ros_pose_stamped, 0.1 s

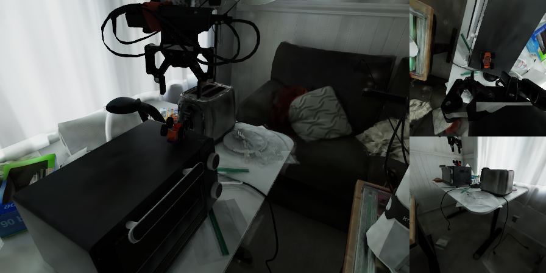R 504 141 315, 1 0 -100, 92 39 0, 79. Camera 184 542 505, 46 -73 -50, -84 -55 2
pose: {position: {x: 0.5035, y: 0.1412, z: 0.3149}, orientation: {x: 0.554, y: 0.832, z: 0.000, w: 0.004}}
gripper: {position: 0.0791}

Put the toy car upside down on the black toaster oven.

pose: {position: {x: 0.5074, y: 0.1421, z: 0.3142}, orientation: {x: 0.548, y: 0.836, z: 0.000, w: -0.001}}
